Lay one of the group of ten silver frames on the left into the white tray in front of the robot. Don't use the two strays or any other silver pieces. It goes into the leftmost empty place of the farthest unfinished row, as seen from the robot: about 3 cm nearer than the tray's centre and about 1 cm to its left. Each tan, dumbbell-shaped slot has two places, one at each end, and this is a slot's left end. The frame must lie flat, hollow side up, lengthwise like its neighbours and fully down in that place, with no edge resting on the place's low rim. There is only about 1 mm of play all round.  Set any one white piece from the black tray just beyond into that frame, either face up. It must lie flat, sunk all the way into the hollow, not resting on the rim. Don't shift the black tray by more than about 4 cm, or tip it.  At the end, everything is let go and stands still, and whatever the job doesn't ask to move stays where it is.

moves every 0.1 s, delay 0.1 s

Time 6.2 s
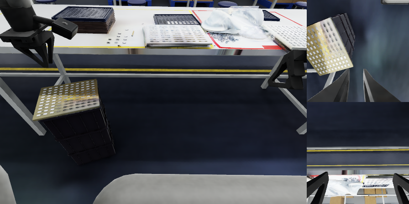C545 R572551312498583556400497500090e614552231 L423559339500600501498501400019e413503247

B517491500
B517491500
B517492500
B517492500
B517491500
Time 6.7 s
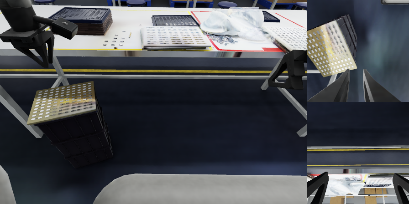C545 R572551312498583556400497500090e614552231 L423559339500600501498501400019e413503247

B517491500
B517491500
B518491500
B518491500
B517491500
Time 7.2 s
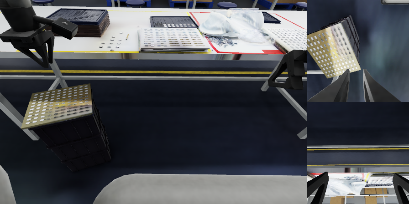C545 R572551312498583556400497500090e614552231 L423559339500600501498501400019e413503247

B517491500
B517491500
B517491500
B517491500
B517491500
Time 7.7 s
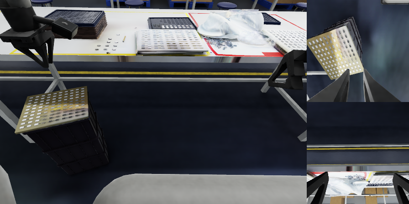C545 R572551312498583556400497500090e614552231 L423559339500600501498501400019e413503247

B517491500
B517491500
B517491500
B517491500
B517491500
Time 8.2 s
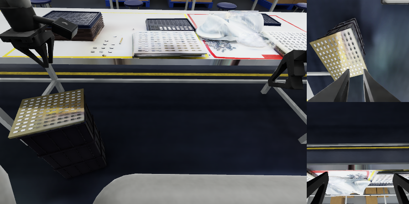C545 R572551312498583556400497500090e614552231 L423559339500600501498501400019e413503247

B517491500
B517491500
B517491500
B517491500
B517492500
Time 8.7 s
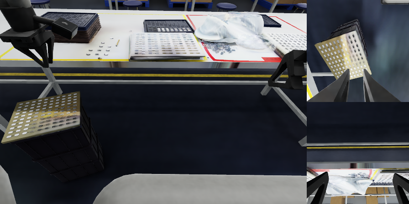C545 R572551312498583556400497500090e614552231 L423559339500600501498501400019e412503247

B517492500
B517491500
B517491500
B517491500
B517491500
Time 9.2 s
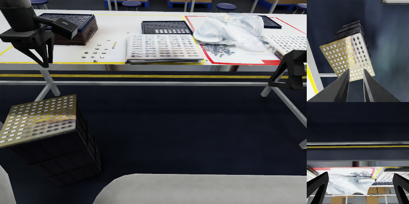C545 R572551312498583556400497500090e614552231 L423559339500600501498501400019e412503247

B517491500
B517491500
B517491500
B517491500
B517491500
